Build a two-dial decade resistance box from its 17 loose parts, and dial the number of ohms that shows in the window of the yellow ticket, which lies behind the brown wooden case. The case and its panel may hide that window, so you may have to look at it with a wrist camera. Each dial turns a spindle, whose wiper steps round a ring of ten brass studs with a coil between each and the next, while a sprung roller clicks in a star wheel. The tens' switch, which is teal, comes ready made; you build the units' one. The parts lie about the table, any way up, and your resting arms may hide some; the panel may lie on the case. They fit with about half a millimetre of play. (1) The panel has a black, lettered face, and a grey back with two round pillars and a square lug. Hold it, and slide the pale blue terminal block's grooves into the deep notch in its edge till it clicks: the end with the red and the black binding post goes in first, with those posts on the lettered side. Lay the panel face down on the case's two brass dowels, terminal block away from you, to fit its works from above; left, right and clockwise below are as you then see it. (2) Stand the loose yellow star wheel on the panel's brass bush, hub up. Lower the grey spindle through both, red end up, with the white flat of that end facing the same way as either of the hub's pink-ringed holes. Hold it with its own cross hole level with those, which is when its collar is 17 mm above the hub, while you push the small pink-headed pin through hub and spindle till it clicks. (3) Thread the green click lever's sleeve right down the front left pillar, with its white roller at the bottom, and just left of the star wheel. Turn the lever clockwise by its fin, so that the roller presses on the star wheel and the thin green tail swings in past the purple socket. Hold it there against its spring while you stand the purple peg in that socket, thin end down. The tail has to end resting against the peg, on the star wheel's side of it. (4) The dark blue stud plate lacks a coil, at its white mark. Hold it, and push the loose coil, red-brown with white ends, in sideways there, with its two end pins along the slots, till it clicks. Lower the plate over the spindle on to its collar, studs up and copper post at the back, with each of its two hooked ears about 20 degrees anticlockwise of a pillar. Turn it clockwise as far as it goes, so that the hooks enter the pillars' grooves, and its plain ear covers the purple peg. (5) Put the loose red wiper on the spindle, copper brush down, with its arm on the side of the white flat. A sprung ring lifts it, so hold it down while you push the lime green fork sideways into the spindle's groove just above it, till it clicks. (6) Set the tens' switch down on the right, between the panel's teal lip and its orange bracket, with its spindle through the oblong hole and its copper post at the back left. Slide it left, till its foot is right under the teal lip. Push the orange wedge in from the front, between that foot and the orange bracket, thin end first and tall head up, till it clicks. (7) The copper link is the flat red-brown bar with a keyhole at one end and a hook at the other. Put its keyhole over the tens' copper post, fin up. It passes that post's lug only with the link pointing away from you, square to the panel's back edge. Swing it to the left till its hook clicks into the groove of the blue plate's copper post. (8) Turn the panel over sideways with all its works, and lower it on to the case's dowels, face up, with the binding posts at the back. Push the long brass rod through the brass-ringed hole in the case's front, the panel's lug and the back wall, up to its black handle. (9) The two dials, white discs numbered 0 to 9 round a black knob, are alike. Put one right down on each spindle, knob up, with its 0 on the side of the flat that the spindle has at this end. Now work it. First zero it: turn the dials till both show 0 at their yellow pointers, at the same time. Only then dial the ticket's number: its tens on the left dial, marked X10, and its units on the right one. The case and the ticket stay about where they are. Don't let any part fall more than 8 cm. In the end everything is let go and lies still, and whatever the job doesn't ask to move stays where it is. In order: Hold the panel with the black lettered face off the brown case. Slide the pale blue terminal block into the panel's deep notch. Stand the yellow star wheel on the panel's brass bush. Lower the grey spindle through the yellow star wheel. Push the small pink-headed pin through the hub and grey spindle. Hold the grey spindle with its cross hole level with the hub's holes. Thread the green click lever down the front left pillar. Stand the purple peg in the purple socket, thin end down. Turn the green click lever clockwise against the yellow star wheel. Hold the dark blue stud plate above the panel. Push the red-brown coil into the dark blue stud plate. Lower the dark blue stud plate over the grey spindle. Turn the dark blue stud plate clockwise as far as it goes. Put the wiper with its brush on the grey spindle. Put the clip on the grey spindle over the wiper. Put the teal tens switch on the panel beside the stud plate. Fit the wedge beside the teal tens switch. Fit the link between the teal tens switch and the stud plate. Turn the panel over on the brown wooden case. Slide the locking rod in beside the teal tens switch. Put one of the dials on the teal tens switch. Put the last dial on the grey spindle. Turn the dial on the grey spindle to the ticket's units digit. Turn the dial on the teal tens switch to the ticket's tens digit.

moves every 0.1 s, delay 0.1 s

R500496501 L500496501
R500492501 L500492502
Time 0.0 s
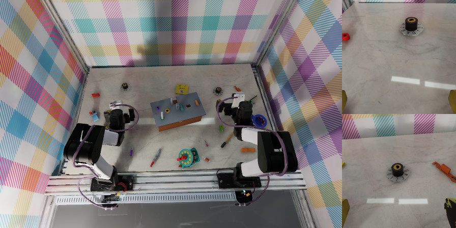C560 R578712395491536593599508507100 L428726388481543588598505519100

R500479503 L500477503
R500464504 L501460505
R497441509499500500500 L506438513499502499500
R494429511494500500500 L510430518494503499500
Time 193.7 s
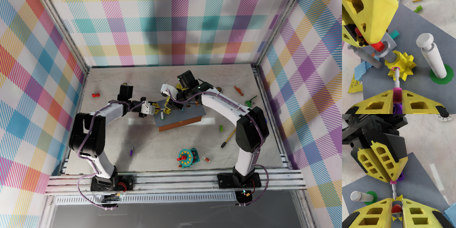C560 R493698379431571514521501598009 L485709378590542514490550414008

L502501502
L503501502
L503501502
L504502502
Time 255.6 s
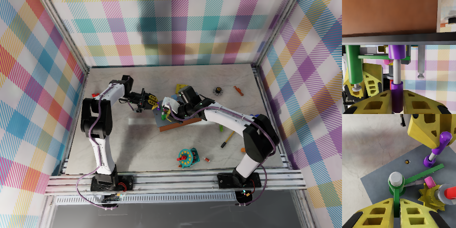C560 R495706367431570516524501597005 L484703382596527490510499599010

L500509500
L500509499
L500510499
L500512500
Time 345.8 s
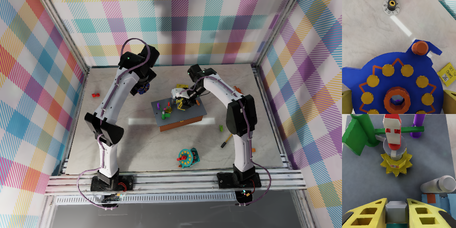C560 R508709382437575482471499596018 L464673391481588544569480569084

R499506500502500496490
R499507500502500496490
R499507500502500496490
R500507500502500496490
R499506500502500496490
R499506500502500496490
R500506501502500497490
R500504501
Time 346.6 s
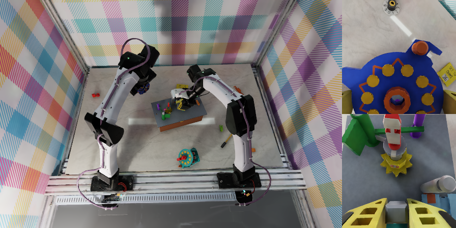C560 R508710382438577482471499596018 L464673391481588544569480569084

R500504501
R500504501
R500504501
R501504500
R501504499
R501503499
R501504499
R501504499
R501504499
R501504499 L500501501
R501504499 L500502501
R501504499500501498518 L500502501
R501504499500500498518 L500502501
R501503499500500498516 L500502501
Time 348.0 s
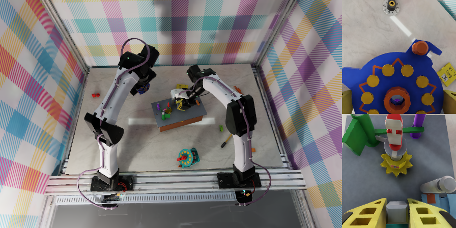C560 R507711381439577482471499596027 L464673391482588544569480569084

R503498504 L500503501
R506497507 L500503501
R505497506 L500503501
R504496505 L500503501
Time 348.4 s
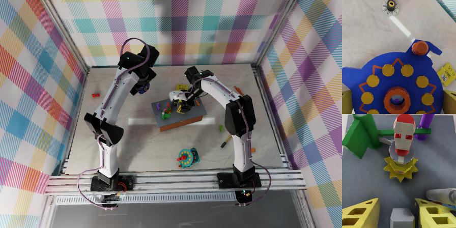C560 R506712380440578481469499595035 L464673392482588544569479569084

R503496504 L500503501
R504490505500501503500 L500503500
R505484506500501505500 L500503500
R508480505499501504500 L509503497499503500490
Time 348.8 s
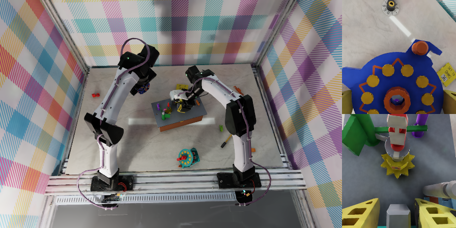C560 R508711382440578483471498596035 L464673392482588544569480569084

R510479501498500504500 L518503495500506499490
R512477497497499503500 L531504489501509498490
R513477496497498503500 L542504484502513498490
R510480495497497503500 L537499486503511497490
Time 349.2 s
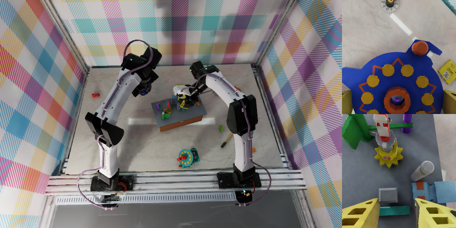C560 R512706386439578486474497597035 L468676390483588543572481567084

R516479495496500505500 L536496486504511496490
R523480493494502507500 L535497485503511496490
R525480492494503507500 L533499484503511496490
R530476491496506511500 L535500482502511496490
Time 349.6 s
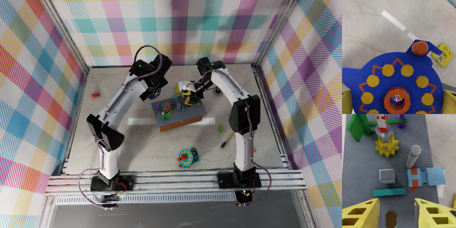C560 R518702388437577487478498597035 L478677386489588547578479558084

R531473487497508513500 L534501482502511496490
R529471485498508514500 L529499486502510496490
R529467487502510516500 L526501487501509497490
R529468487503511518500 L525501488500508498490
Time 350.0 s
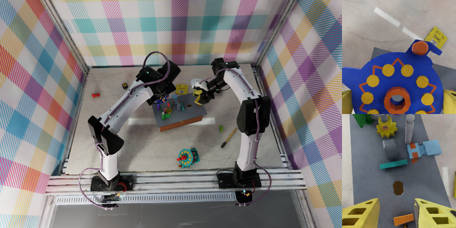C560 R531700388431572490490504599035 L487678381495587548583477551084

R523472487503510517500 L521501489500507499490
R524472489505511517500 L518505491499506500490
R525473487506512518500 L515509494497505501490
R520476486506510516500 L512510496497504502490
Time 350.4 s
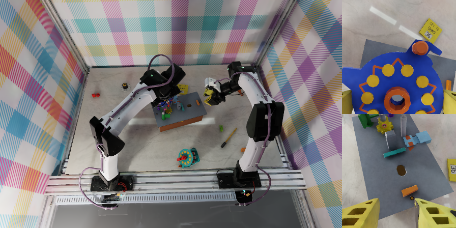C560 R543696385423564500504504600035 L492678378498587549585476546084

R523475485507512517500 L512513498496503503490
R523476483508513518500 L512515498495503504490
R516479484507510515500 L511515499495503504490
R516478485508510515500 L509513498495502504490
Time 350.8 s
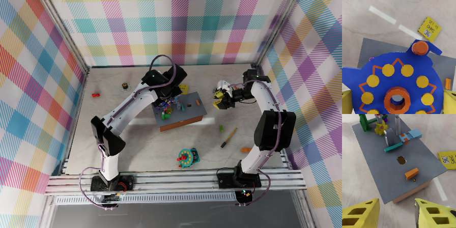C560 R554694381418555514519505598035 L494679378499587548586476546084

R514479484509510515500 L507510496496502503490
R508483484507507513500 L506509496496502503490
R509483485508507512500 L506509496496502503490
R507483486509506512500 L506509496496502503490
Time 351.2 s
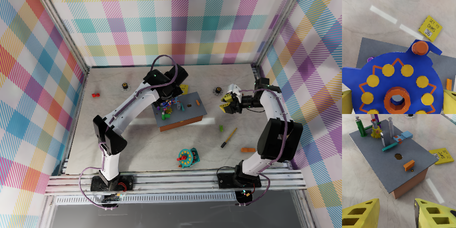C560 R561692377416547525531504595035 L494680379498588548586477546084

R504486486507505511500 L505509496497502502490
R504486487507505510500 L503507497497502502490
R502485488508504509500 L500503498
R502487487507504509500 L499503499
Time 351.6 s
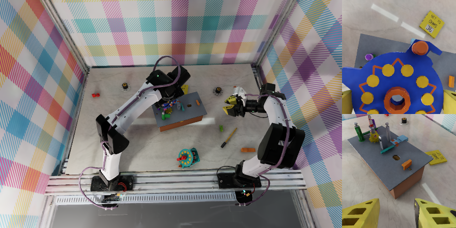C560 R564692374415542532537504593035 L496682378497589546587480545084

R501487489507504508500
R500487489507503508500
R500488489507503508500
R498488491507502507500
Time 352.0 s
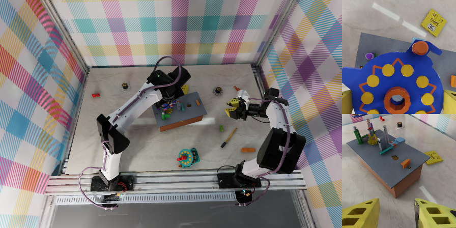C560 R567692371415538538543504590035 L496683378497589545587480545084

R498489491507501507500
R498488491507501507500
R498489492507501506500
R496489492507500505500
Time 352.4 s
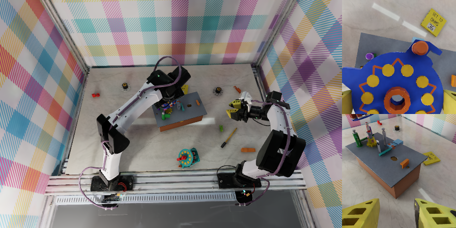C560 R568692370416534541546505589035 L496683378497589545588481544084

R494488494507499504500
R495488495506499504500
R495489495505499504500
R495490495505499504500
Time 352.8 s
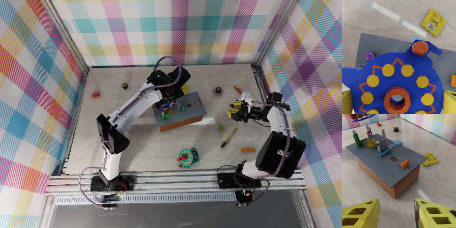C560 R568691369416533542546504589035 L496683378497589545588481544084

R495491496504499503500
R497494497503499502500
R499497499
hold
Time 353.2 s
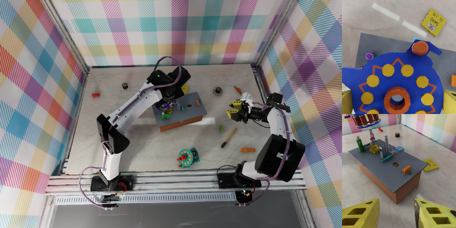C560 R567689368414529543545502589035 L496683378497589545588481544084

hold
hold
hold
hold
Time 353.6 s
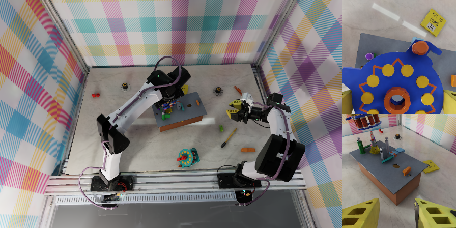C560 R567688368414528543545501589035 L496682378497589545588481544084

hold
hold
hold
hold
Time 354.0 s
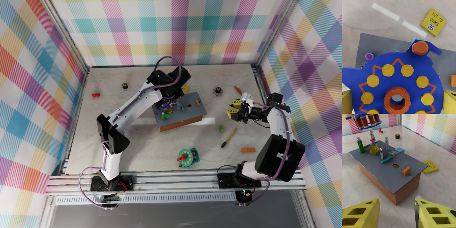C560 R567688368414528543545500589035 L496682378497589545588481544084

hold
L501504500498500501490
L502508501496500503490
L503514501494500505490
L503521500492500508490
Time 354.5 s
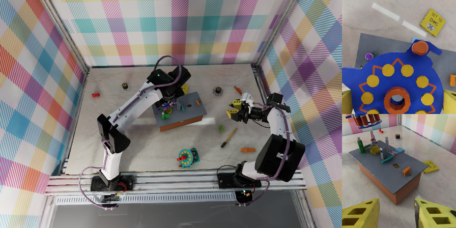C560 R567688368414528543545501589035 L496682378497590544588481544084

L501520499492500507490
L499517497493499506490
L498513497494499505490
L499512497495499505490
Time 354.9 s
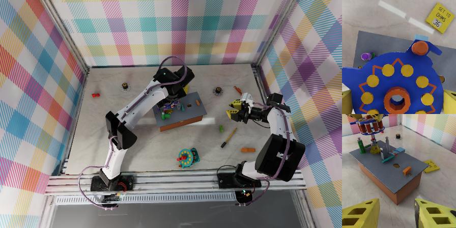C560 R567689368414528543545502589035 L498687379492592539589489545084

L499513498495499504490
L498515498495499504490
L498515499496499504490
L498513499496499503490
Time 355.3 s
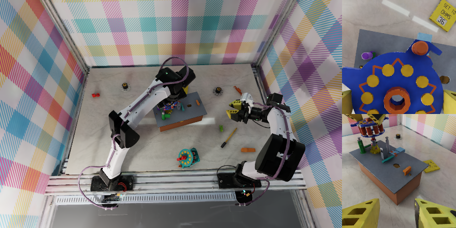C560 R567689368414528543545502589035 L498688379490592537589492545084

L498511499497499502490
L498509499497499502490
L499508498498499502490
L499508498498499502490
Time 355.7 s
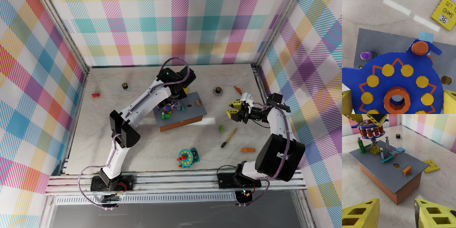C560 R567689368414528543545502589035 L498689379489593536589493545084

L499508498498499502490
L498508499498499502490
L499507499
L498505498
L498504498
L498502498
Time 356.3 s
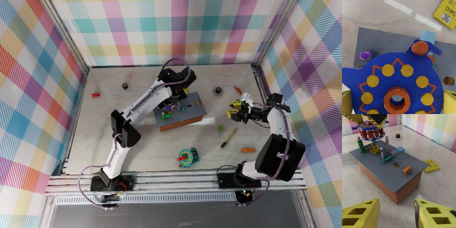C560 R567689368414529543545502589035 L498691379488593535589495545084

L499500499
L500498500
L500497500
L500497500
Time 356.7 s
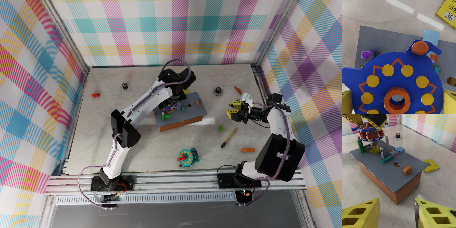C560 R567689368414529543545502589035 L498692379487593534589496546084

L500497500
L500497501
L500497501
L501497500
L501497500
L501501501500500500490
L500505501499500501490
L500505501
L501507501
L501510501498500502490
L501512501497500502490
L501514501497500503490
L501514500497500502490
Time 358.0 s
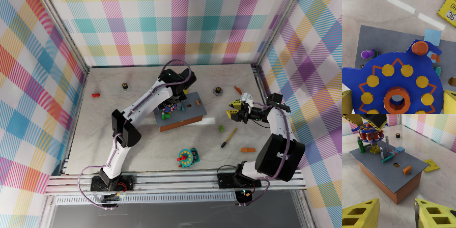C560 R567689368414529543545502589035 L498693379486593533589497546084

L501512500
L501510500
L500510500
L501509500
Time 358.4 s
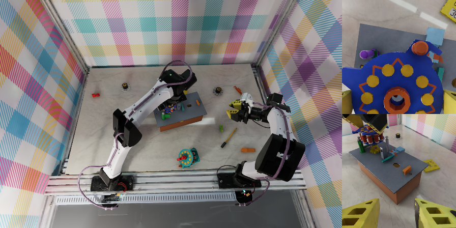C560 R567689368414529543545502589035 L498695379485594531589499546084

L501508501
L502507501
L502507501
L502506501
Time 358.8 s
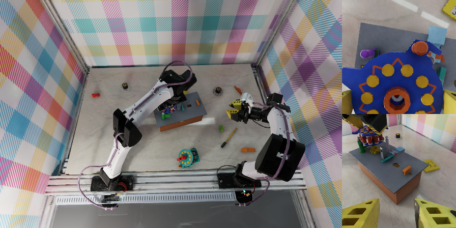C560 R567689368414529543545502589035 L497695378484594531589500546084

L502505502
L502503501
L501502501
L501502501
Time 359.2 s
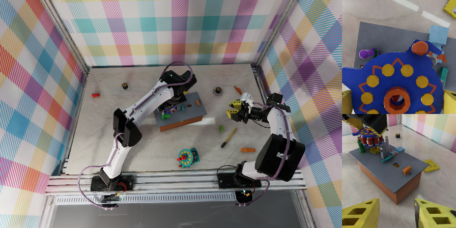C560 R567689368414529543545502589035 L497696378484594530589500546084

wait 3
L500503501
L499505502500499500490
L498507502
L498507503501498500490
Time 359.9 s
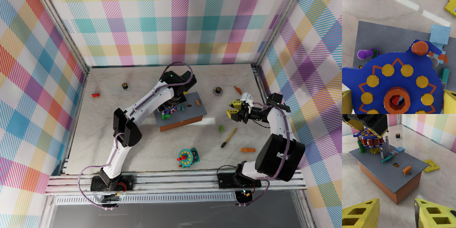C560 R567689368414529543545502589035 L497698379484594530589501546084

L498506502
L499503502
L499502502
L499500502503499498490
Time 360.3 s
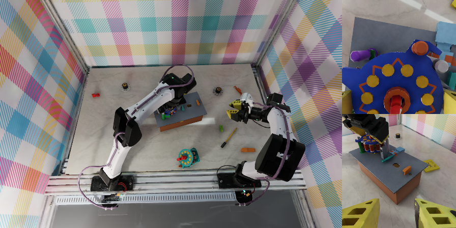C560 R567689368414529543545502589035 L497702379482594528588502547084

L499500501
L500501501
hold
hold
